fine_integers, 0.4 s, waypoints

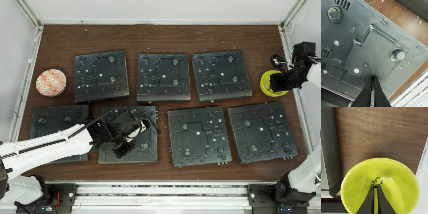R 410 -447 37, 23 5 -97, 16 -99 -1, 4. L 176 126 51, 12 -17 -98, -83 -55 -1, 4. Camera -1 6 861, 36 0 -93, 0 -100 0
41047,-44679,3720,-30835,-2397,-3618,427,17594,12646,5128,26736,-14414,2829,402

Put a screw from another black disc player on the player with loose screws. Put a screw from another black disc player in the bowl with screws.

41327,-44703,4018,-30840,-2487,-3742,0,17204,12112,5251,26404,-14512,3207,0
